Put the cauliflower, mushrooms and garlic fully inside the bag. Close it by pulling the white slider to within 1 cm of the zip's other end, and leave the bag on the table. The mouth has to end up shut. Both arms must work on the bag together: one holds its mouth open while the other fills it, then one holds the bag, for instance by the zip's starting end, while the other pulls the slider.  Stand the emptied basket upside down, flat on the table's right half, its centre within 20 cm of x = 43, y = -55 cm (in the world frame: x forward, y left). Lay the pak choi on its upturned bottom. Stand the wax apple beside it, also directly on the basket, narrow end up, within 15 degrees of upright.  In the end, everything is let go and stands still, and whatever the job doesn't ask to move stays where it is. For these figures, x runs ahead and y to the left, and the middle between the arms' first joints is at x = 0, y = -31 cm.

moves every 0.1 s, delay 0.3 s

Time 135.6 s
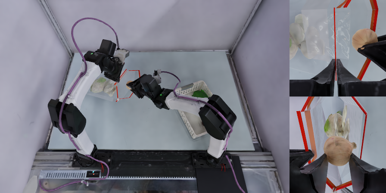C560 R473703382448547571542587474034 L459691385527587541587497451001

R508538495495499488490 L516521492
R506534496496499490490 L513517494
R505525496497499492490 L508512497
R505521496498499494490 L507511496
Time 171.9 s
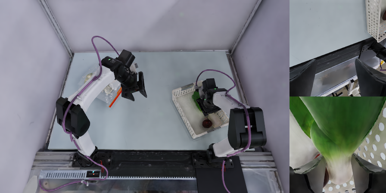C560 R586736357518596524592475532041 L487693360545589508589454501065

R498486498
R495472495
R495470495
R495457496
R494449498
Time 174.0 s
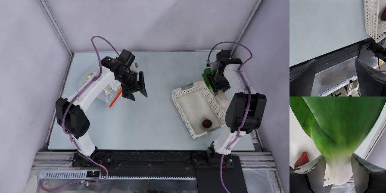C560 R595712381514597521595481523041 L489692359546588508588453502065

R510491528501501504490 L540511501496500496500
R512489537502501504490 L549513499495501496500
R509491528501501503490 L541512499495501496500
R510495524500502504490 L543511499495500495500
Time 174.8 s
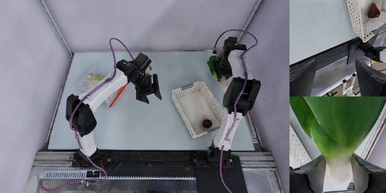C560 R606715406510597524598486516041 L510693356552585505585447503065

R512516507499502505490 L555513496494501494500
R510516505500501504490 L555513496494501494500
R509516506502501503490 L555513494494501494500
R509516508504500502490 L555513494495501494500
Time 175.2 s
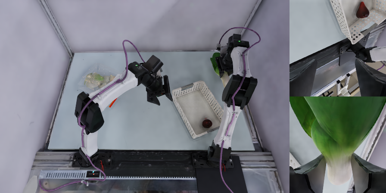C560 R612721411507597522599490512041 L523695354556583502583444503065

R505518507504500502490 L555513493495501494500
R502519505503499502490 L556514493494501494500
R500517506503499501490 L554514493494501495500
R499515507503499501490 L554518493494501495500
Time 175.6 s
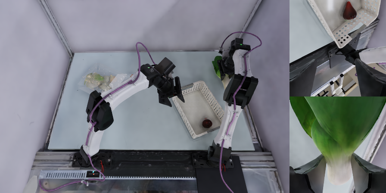C560 R616730411506598521599492510041 L539696353561579499579439504065

R498515507504499501490 L553523491494501496500
R498513506503499501490 L544523492495501497500
R497507505503499501516 L539528493495501498500
R497502504502499501516 L533530495496501499500
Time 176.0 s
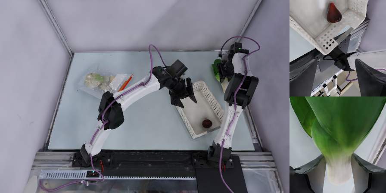C560 R617736411506598521599492510041 L553698351565576496576435505065

R497502504502499501515 L531530497497500499500
R497499504 L524526497
R497498503502499501515 L520526496
R497498502501499501515 L518524497
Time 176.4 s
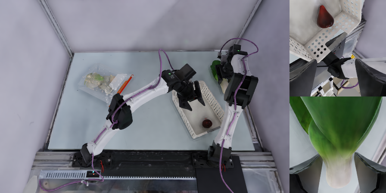C560 R617737412506597522599492511055 L561703351566575494575434507065

R497498501501499501511 L518523499
R497497501 L518524499
R498497500 L516526498
R499497500 L515525498
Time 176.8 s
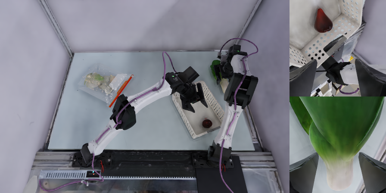C560 R616738412505597523599492511069 L564705350567574494575434508065

R499497500 L515524497
R499496501 L515524498
R500496500 L513522498
R500496500 L510521498
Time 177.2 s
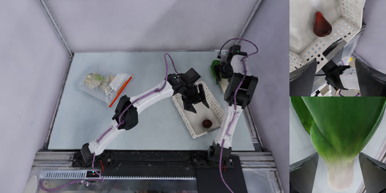C560 R616738412504597523599493511069 L566708350567574494575434508065

R500496500 L508519498
R500496500 L508517498
R501496500 L508517498
R501496500 L508517498
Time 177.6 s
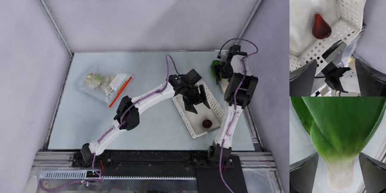C560 R616738412504597523599493511069 L568709350567574494574434508065

R500496500 L507516498
R500496501 L505512499
R500496500 L502505500
R500496501 L501497502
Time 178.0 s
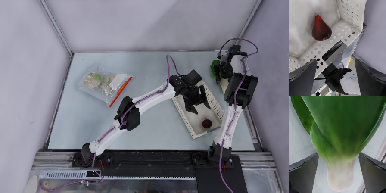C560 R616738412504597523599493511069 L569712350566574493575434508065

R500496500 L500495502
R500496500 L499496501
R501497500 L499496501
R500498500 L499496501
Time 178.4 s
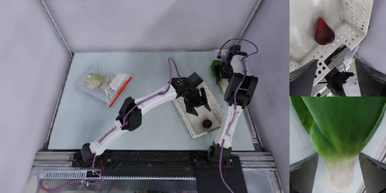C560 R616738412504597523599493511069 L570714350566575493575435508065

L498497501
L498496501
L498497501
L498497500
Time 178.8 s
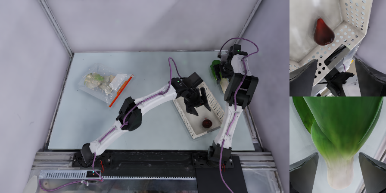C560 R616737412504597524599493511069 L570714350566575493575434508065

L499497500
L499497500
L499497500
L499497500
L499497500
L499497500
L499497500
L499498500
R500486499 L503507493498499502500
R500471497 L508516486496497505500
R501467497 L508518486496496506500
R501455499 L512526482495496507500
R501449498 L512541480494496509500
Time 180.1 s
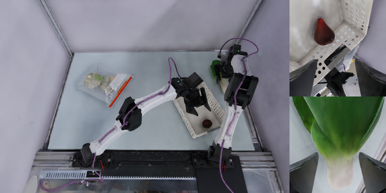C560 R616736411504597522599493511069 L570713349566575494575435510065

R500455497 L509549484493497510500
R500455495 L506553488494497511500
R499461492 L506547492495498509500
R499465491 L505540493497498507500
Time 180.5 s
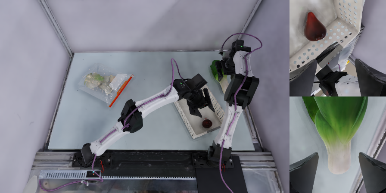C560 R616725412505597525599492511069 L574714345565576494576436513065

R499477492497500501500 L503535493497499506500
R499495491494500501500 L503538491497500506500
R499512491492500502500 L505541492497500506500
R499522492491500502500 L506544493497500506500
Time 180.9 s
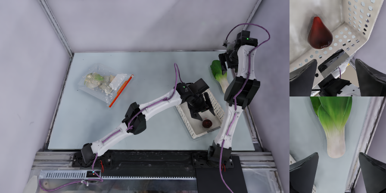C560 R616709413506595530599490511069 L576719345563578494577439516065

R500522494493500502500 L505542493498500505500
R501518497495500501500 L502540492497501506500
R501518498495500501500 L502535492498501505500
R502512501 L503536493498501505500
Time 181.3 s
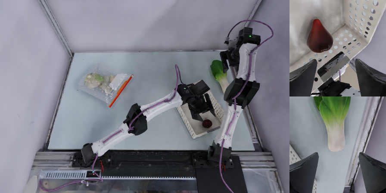C560 R616708411505596527599491511069 L577723344562578494578439517065

R502510501 L504538493498501505500
R502505501 L505539493498501505500
R502497501 L503536493498501505500
R502494501 L502531493498501505500
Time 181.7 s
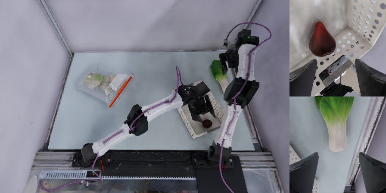C560 R616713410504597523599493511069 L578725344562578494578439517065

R502495500 L501527493498501505488
L500526494498501505488
L500527493498501505492
L500528493498501505500
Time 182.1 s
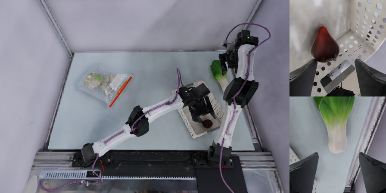C560 R616712411504597524599493511069 L579726344562578494578439517058

L500526494498501505500
L499519495498500504500
L500507498499500502488
L499503500500500502488
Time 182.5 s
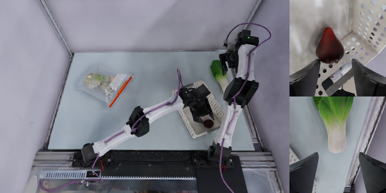C560 R616712411505597524599493511069 L579731343560580493579442517054

R499498501 L498504500500500502490
R500497501 L497506499
R500497501 L497506499
R500497501 L497506500
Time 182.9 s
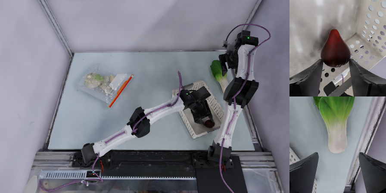C560 R616713410504597522599493511069 L579732342561579492579441518044

R500497501 L497505499
R500495502 L497505499
R500495502 L497505499
R500495502 L497505499
R500495502 L497505499
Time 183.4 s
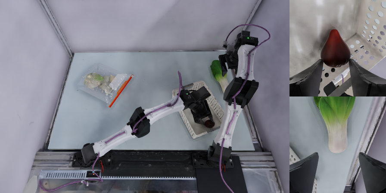C560 R616713410504597523599493511069 L579732342561579493579441518044

R500495502 L498505500
R500495502 L498504500
R500496502 L498504500
R500496502 L498504500
R500496502 L498504500
R501496502 L498504500
R500497501 L498504500
L499504500
R499502499 L499504500
R500503498 L499503500
R500504498 L499503500
R500504498 L499504500
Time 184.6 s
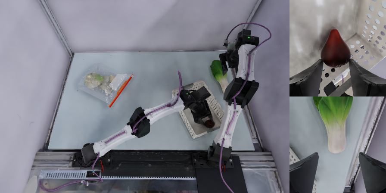C560 R616711411505597525599492511069 L579732342561579493579441518044

R499504499 L499503500
R499504499 L499503500
R500504498 L499503500
R500504498 L499503500
R500504498 L499503500
R499503499 L499503500
R500502500 L499503500
L499504500
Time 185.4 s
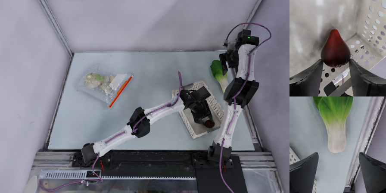C560 R616712410505597524599493511069 L579732342561579493579441518044

L499504500
L499503500
L499504500500500501514
L499504500500500501514
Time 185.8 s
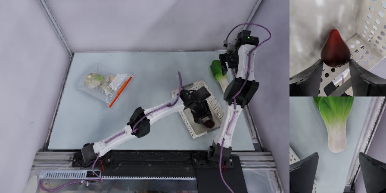C560 R616712410504597523599493511069 L579732342561579493579441518044

L499503500500500501511
hold
hold
hold
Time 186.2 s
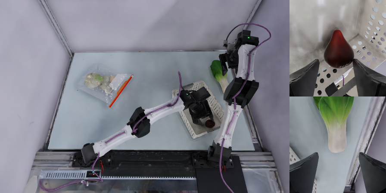C560 R616712410504597523599493511069 L579733342560580492580442518058

L494495501500500500506
L488491501500500500506
R499502499 L491491500502500495500
R499502499 L495488501504500490500
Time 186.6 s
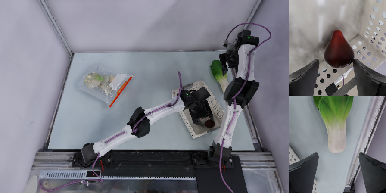C560 R616712411505597524599492511069 L579733342559580492580442518059

R499502499 L503489506505500489500
R500502499 L511490509504500489500
R500502499 L509489508503500493500
R500502499 L506489507502499495500
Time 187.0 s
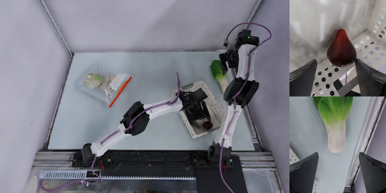C560 R616711411505597524599492511069 L575733340561579492578440517065

R500502499 L504489507502499496500
R499502499 L504489507502499496500
R500502499 L504489506502499496500
R499502499 L503490506501499497500
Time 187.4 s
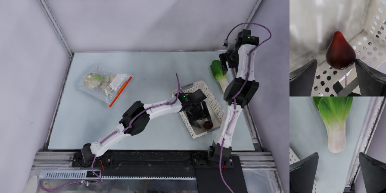C560 R616711411505597524599492511069 L576734340562578493578439517065

R500502499 L503489505501499497500
R500502499 L503489504
R500502499 L503490502
R500502499 L503490502
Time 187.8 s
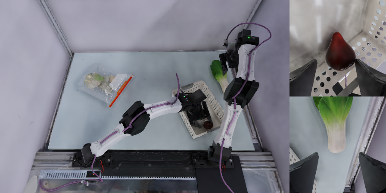C560 R616711411505597524599492511069 L576734340563577493577438516065

R499502499 L503490502
R499502499 L503490501
L503490501
L503491501
L503491501
L503491501
L503491501
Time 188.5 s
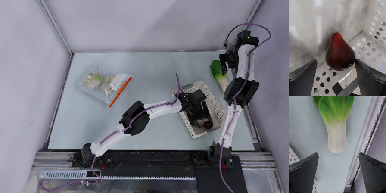C560 R616712410504597523599493511069 L576734341563577493577438516065

L503491501
R501498501 L503491501
R501498501 L503491501
R501498501 L502492500
R500498501 L502492500
R500498501 L502492500
L502493499
R500499501 L502495499
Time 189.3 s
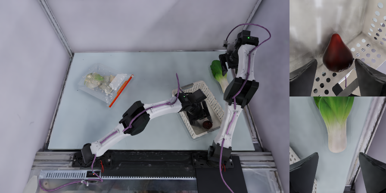C560 R616712410504597523599493511069 L576733341563577495577438516065

R500499501 L502497499
R501498501 L501498499
R501499501
hold
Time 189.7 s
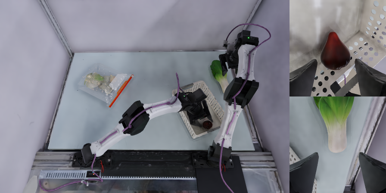C560 R616712410504597523599493511069 L577732341564577495576438516065

hold
L503500498
L505500498
L507501498500501499493
L507505497500501500493
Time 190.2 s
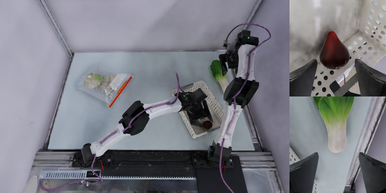C560 R616712410504597523599493511069 L577732341564577494576437516065

L503514496499501503495
L499522495498500505500
L496529495497500507494
L494535494496500508494
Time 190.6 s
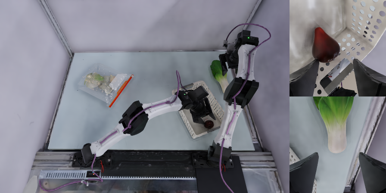C560 R616712410504597523599493511069 L580724343569572497572432514058

L493536494496500508491
L493536494497500507494
L493535494497500507491
L493534494497501507494
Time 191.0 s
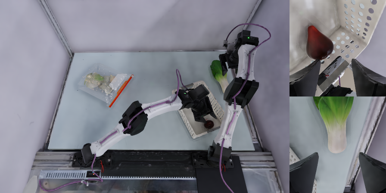C560 R616712410504597523599493511069 L580723343569572497572432515051

L495529495498501506500
L496528496498501505500
L496526496498500505500
L496523496498500504500
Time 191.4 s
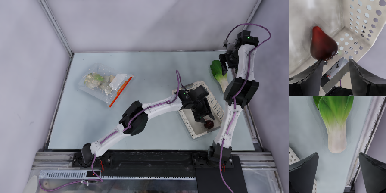C560 R616712410504597523599493511069 L580726342568573496573433515043

L497516497499500503500
L499508497
L500503499
L500503499
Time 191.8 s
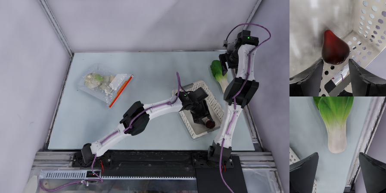C560 R616712410504597523599493511069 L578731342565576495575436517043

L500503499
L499502499
L498502499
L498502499
